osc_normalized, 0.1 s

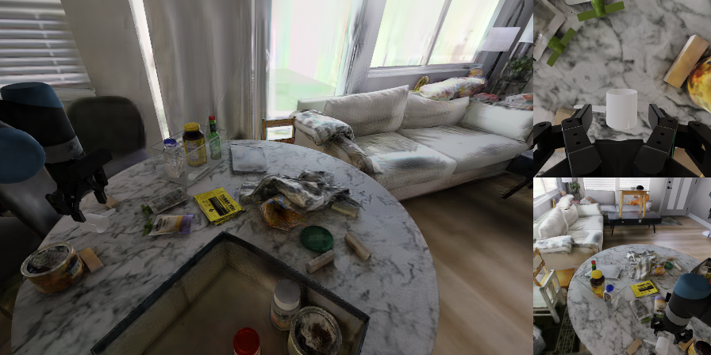R 333 159 79, 0 0 -100, -90 -43 0, 63. Camera 213 -466 494, 69 46 -56, 57 -82 2

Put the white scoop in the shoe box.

[0.001, 0.001, -0.064, -0.003, 0.003, -0.007, -0.48]
